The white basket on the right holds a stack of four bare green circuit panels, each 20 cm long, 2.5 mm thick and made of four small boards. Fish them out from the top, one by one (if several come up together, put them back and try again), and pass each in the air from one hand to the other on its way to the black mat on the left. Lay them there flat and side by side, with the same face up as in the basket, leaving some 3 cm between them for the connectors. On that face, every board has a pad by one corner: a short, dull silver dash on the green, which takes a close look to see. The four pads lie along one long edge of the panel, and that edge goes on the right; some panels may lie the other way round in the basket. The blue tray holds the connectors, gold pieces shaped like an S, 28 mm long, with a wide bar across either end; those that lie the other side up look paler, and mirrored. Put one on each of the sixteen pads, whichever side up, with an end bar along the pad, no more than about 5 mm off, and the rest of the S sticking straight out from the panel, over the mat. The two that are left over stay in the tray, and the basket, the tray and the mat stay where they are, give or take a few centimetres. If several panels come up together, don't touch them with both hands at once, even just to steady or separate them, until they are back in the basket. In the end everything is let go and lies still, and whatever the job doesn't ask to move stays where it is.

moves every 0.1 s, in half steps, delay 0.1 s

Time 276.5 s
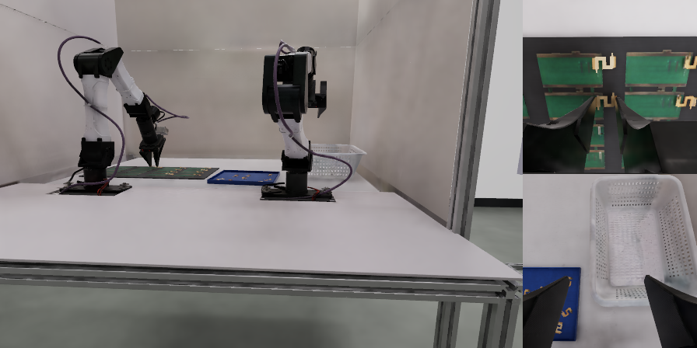C510 R536495529515541590599500484094 L387547573507585552599499489027

L496516488
L496516486
L495516483
L495516483494500500500
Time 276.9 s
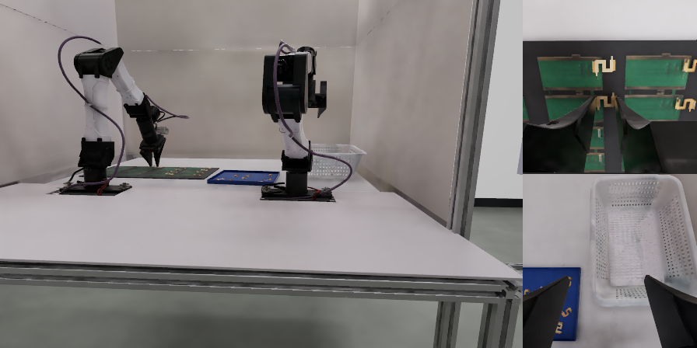C510 R536495529515541590599500484094 L387548573507584553599499489027

L496512486
L498506493
L501502496
L501502496
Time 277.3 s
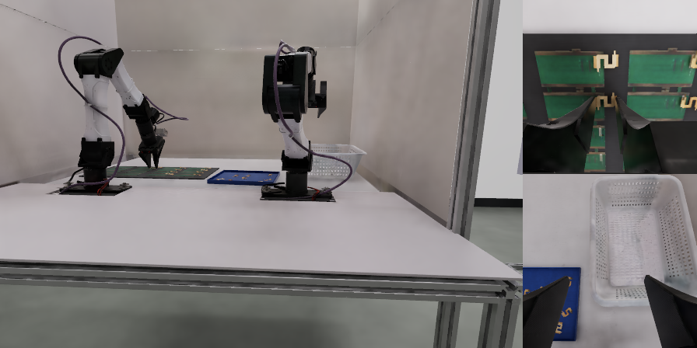C510 R536495529515541590599500484094 L386549572506585552599499489027

L501502496
L501502496
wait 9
L500500500500500500518
L500500500500500500518
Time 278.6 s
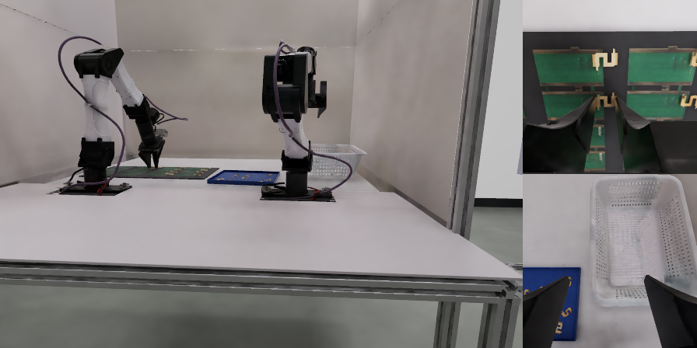C510 R536495529515541590599500484094 L386549571507586551599499489028

L500500500500500500515
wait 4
L500486500
L500472500
L499466502
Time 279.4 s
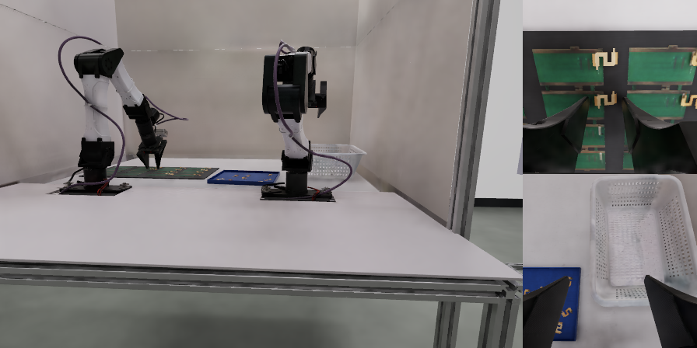C510 R536495529515541590599500484094 L386550571507586550599499489044

L501458509
L505444515508500501500
L509432518511500500500
L536430506511510498495
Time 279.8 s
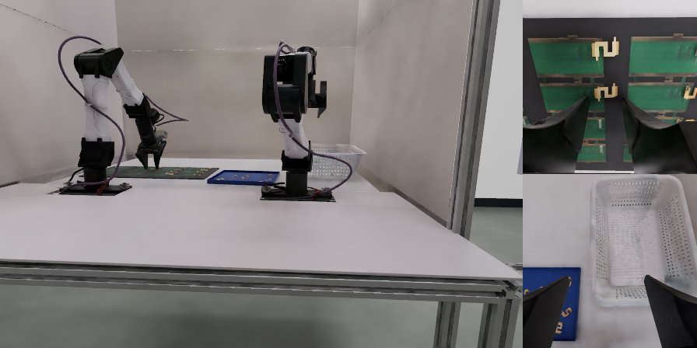C510 R536495529515541590599500484094 L386549568506589546599499489044

L559430495511518498495
L583442483509526499500
L595452476507528498500
L592458475507528498500
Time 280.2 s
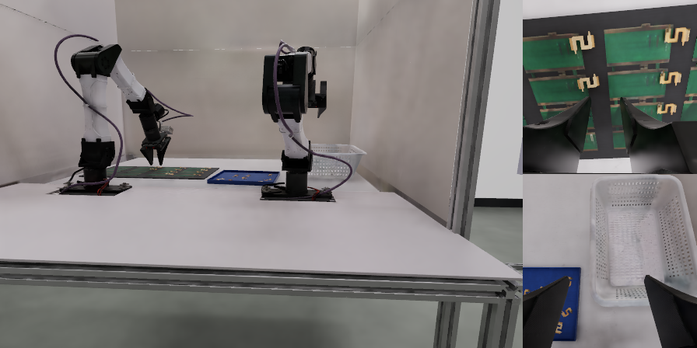C510 R536495529515541590599500484094 L394545565510589545598499480039

L589460476509526499500
L588458478510526497500
L590458479510524497500
L590458479510524497500
